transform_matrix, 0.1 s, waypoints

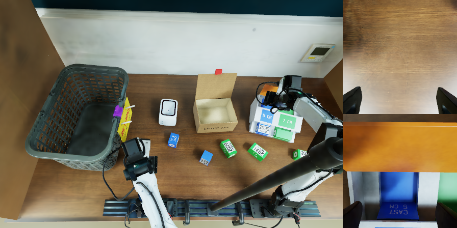R 466 -322 149, 55 -16 -82, -27 -96 1, 74. L 166 294 104, 42 1 -91, 2 -100 0, 75. Camera -119 211 940, 54 -3 -84, 0 -100 4
right matrix: 0.788 -0.268 0.554 0.466 -0.214 -0.963 -0.161 -0.322 0.577 0.008 -0.817 0.149; gripper: 0.074
left matrix: 0.907 0.023 0.420 0.166 0.020 -1.000 0.013 0.294 0.420 -0.004 -0.907 0.104; gripper: 0.075

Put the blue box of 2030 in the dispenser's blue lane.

right matrix: 0.753 -0.266 0.602 0.465 -0.214 -0.964 -0.157 -0.321 0.622 -0.011 -0.783 0.179
left matrix: 0.906 0.027 0.422 0.166 0.024 -1.000 0.014 0.294 0.422 -0.002 -0.906 0.104; gripper: 0.076
